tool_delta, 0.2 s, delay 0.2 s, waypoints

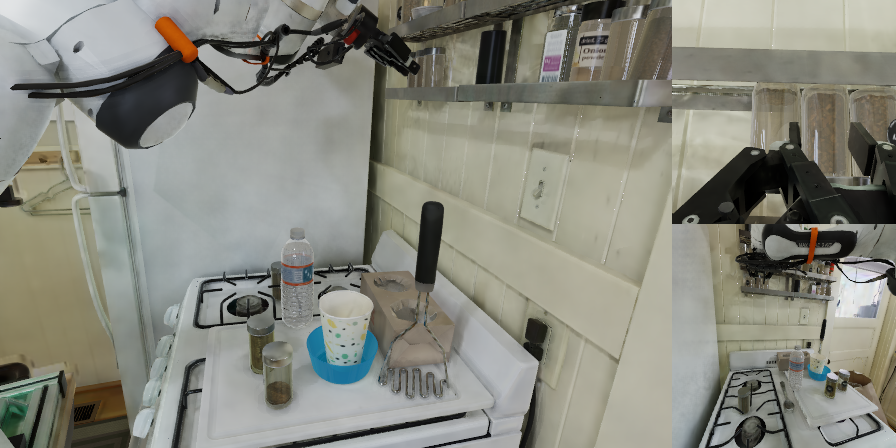R 156 -50 897, 82 52 21, -27 3 96, 39. Camera 513, 1 32 95, 100 -3 0

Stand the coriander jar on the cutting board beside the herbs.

R492508522498499502499
